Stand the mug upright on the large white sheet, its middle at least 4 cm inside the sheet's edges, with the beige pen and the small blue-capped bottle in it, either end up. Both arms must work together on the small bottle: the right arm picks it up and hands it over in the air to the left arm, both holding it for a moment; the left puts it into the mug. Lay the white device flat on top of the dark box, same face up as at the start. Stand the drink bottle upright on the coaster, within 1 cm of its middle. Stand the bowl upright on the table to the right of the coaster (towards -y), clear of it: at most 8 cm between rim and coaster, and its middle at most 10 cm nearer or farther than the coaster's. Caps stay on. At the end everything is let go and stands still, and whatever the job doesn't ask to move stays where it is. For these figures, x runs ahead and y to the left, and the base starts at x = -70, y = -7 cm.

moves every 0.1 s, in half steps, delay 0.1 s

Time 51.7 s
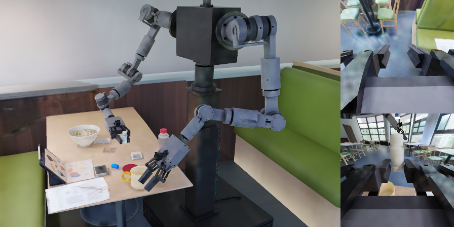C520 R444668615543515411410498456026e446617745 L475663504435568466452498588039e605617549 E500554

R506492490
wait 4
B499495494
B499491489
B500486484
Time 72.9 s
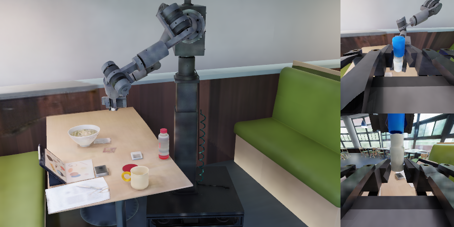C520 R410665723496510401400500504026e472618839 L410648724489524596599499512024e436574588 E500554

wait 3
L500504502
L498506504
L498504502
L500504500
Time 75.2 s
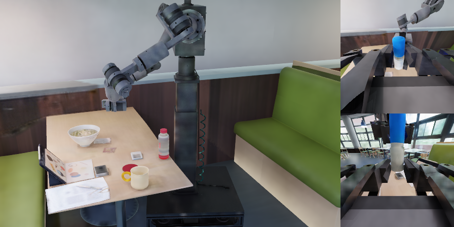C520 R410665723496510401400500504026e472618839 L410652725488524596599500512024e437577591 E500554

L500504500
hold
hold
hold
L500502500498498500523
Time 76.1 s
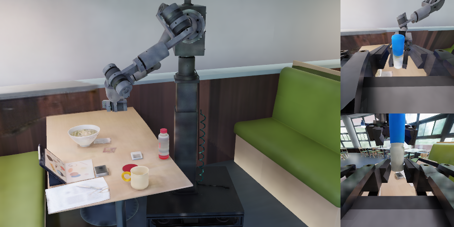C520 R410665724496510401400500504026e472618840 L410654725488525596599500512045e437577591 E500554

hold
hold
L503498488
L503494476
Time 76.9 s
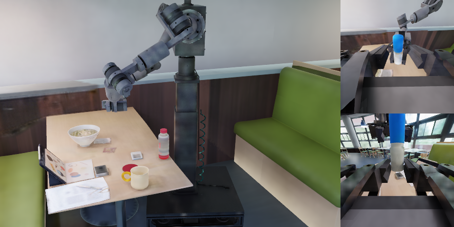C520 R410665724496510401400500504026e472618840 L411652720488525596599499513045e438575586 E500554

L501496484
L498458500496490492500
L498420506495478482500
L501408512495474476500
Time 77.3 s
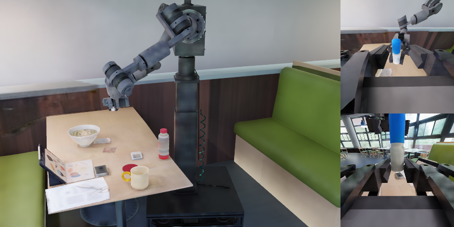C520 R410665724495510401400500505026e472618840 L411645718484527595598496518045e439572580 E500554

L493410514493472472500
L503400516496472464500
L497386518490468465500e371304564
L494428502487474473500e409350552
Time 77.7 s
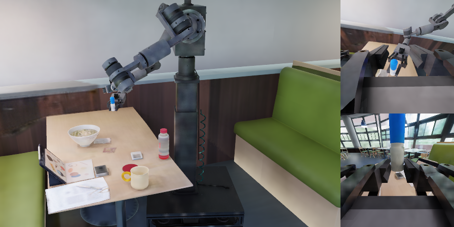C520 R410665723496510401400500504026e472618840 L412629722475531592593482531045e439565575 E500554

L494464492487484485500e451406530
L494486498496496496500
hold
hold
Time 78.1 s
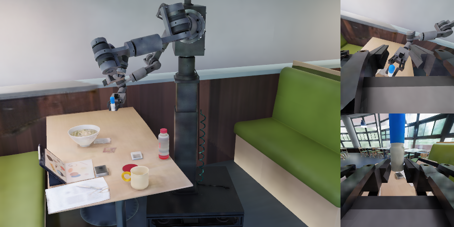C520 R410665724495510401400500505026e472618840 L411621722470538587589477540045e428548581 E500554

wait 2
Le500502500
L502500504502500498500e500502502
L506498510502502494500e498502504
L509496514502502494500e496500506
L511498517504502490500e496500510
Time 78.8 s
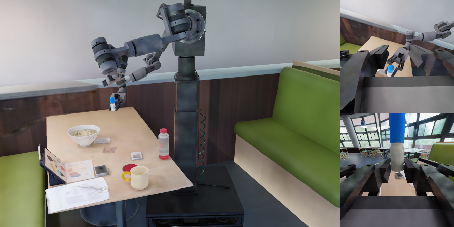C520 R410665724495510401400500505026e472618840 L411621722471538588588475540045e429548581 E500554

L513496521505504488500e494500510
L517496523505506488500e493498512
L521496525505506484500e493498516
L521496527505506482500e491500516
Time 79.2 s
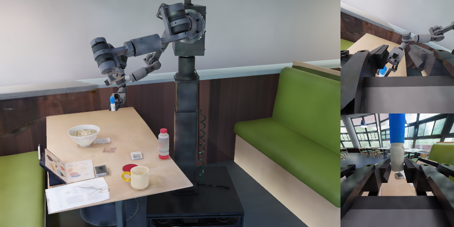C520 R410665724495510401400500505026e472618840 L414621726477538590586465537045e427548583 E500554

L525498527505506480500e491500518
L527498529503506480500e491498522
L529500531501506478500e489498524
L531502529501506476500e491498524
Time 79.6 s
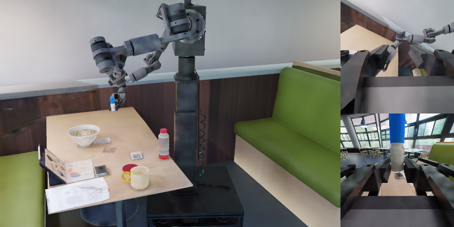C520 R410665724495510401400500505026e472618840 L419621732486538591581452532045e426548587 E500554

L531502527499508474500e491496524
L533504527497508474500e489496526
L533506525495506474500e489496528
L533510523493506474500e491496530
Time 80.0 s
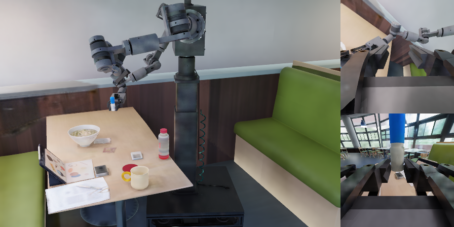C520 R410665724495510401400500505026e472618840 L427621738500541591569434530045e423547593 E500554

L531512519491506472500e491494530
L531514517487504471500e491494530
L529516513485504471500e489490534
R500496500e510512510 L530514511483504473500e489492530
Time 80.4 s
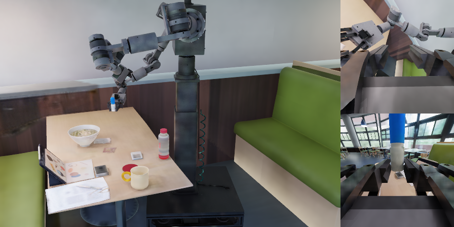C520 R410666724496510401400499504026e471617839 L433625742513547587554423534045e421546600 E500554

R500502500e509522512 L526518509481500471500e489494532
R502512500 L520524505481500477500e490494534
R500506502 L518524501477496475500e492492534
R500496500 L512526499475494477500e492492534
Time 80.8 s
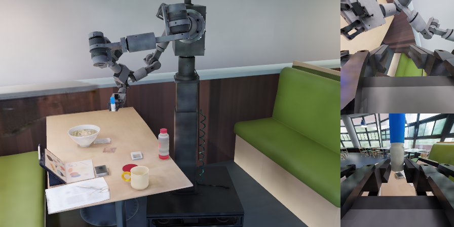C520 R410666724496510401400500504026e472618840 L438629743523556579535419547045e419544607 E500554

R500496500 L508528496473494479500e494492536
L504528492471492481500e494492536
L500526490471488481500e494490534
L495526488471486483500e496490534
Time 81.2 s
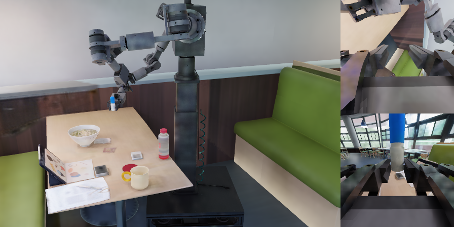C520 R410665723496510401400499504026e472618840 L440635741528568568518427566045e418542614 E500554

L491526486471484487500e497490532
L487524483470482489500e499490532
L481522481470482491500e498490534
L477520481470480491500e498490534
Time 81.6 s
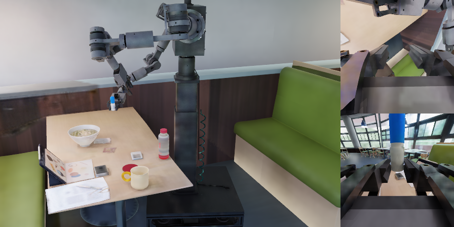C520 R410665723496510401400499504026e472618840 L437641738528579555500443582045e417540621 E500554

L475518481470478493500e501492532
L471516481472476497500e501492532
L469512481474474499500e501490528
L469510481474474499500e501490528
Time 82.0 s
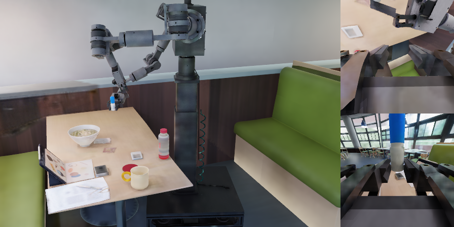C520 R410665723496510401400499504026e472618840 L432644734524587542483461590045e417538628 E500554

L467508481476476499500e503492528
L467504480478476501500e503492526
L467502480480474503500e503490524
L467500482482474505500e503492522
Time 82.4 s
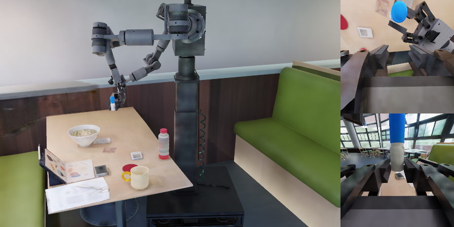C520 R410665723496510401400499504026e472618840 L423646729516595528462480590045e418536634 E500554

L467498482484476505500e503494522
L471496485484478505500e503494520
L473494487486480505500e503494520
L475496487490482506500e503494516
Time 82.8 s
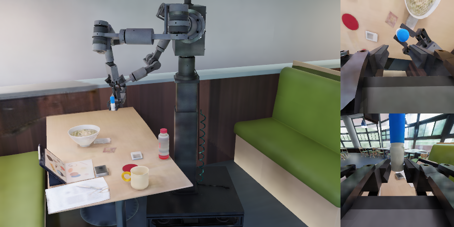C520 R410665723496510401400499504026e472618840 L416645725508598518446489584045e418534639 E500554

L478496489490482506500e501496514
L480494491492484504500e503498514
L484496493494488504500e502498510
L488496493494492504500e502498508
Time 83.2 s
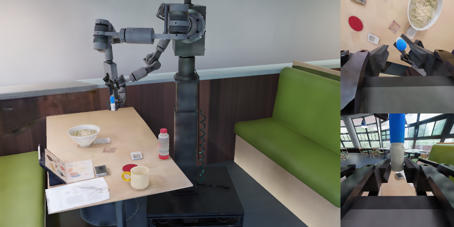C520 R410665723496510401400499504026e472618840 L412644723502599512436492576045e419533642 E500554

L492496496496494502500e502498506
L494498498e500498502
Le500500500
hold
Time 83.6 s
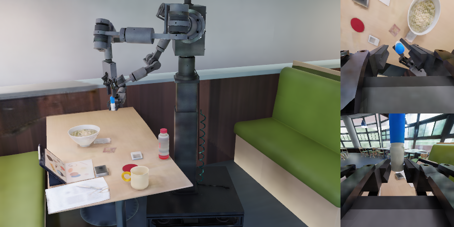C520 R410665723496510401400499504026e472618840 L410643722500600509433493574045e419532643 E500554

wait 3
L502508504
L502512506
L502514504
L502512504
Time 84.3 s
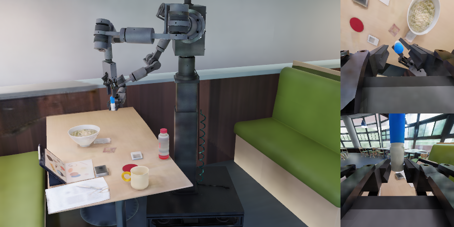C520 R410665723496510401400499504026e472618840 L409643723500600510433493574045e419532644 E500554

L500512504
L500506504
L502506502
L500508500
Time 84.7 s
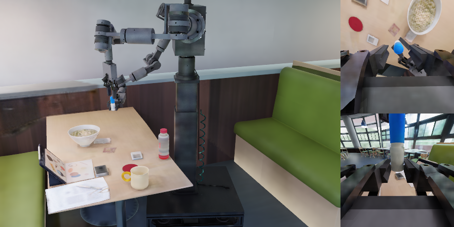C520 R410665723496510401400499504026e472618840 L410645723500600510433493574045e420534645 E500554

L500510500
L500508500
L500508502
L500508502
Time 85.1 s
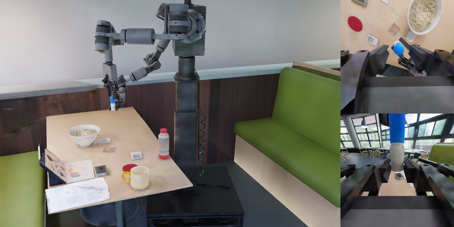C520 R410665723496510401400499504026e472618840 L410647723500600510433493574045e420535645 E500554

L502508500
L500508500
L500508502
L500508502
